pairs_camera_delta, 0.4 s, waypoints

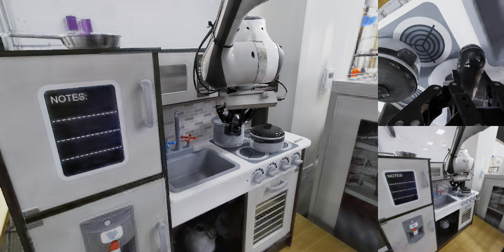R 155 4 737, 3 77 64, -100 6 -2, 30. Camera 353, -4 -95 -32

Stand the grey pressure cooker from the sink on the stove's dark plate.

position x=-1 y=+13 z=+21 rotation rx=+0.6 ry=+3.6 rz=+0.5 grip=-30
